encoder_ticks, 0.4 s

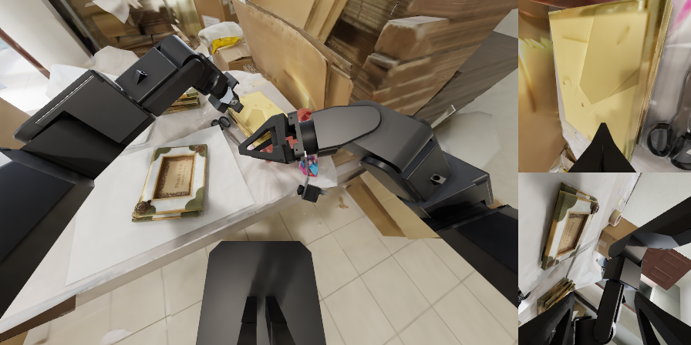R joints -41 30 47 -135 69 41 -44, 388 34 225, 0 94 -34, -50 29 82, 60. L joints 63 -26 -55 82 -49 -67 27, 679 86 115, 34 -51 -79, -46 64 -61, 0. Torso joints 94. Base. Camera 217 24 438, 50 -1 -86, 0 -100 2
1577,2386,2580,515,2839,2509,1550,60,2768,1755,1420,2979,1489,1282,2352,0,94,0,0,2048

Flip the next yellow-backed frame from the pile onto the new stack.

1577,2386,2580,515,2839,2509,1550,60,2790,1801,1403,2907,1476,1285,2350,0,94,0,0,2047
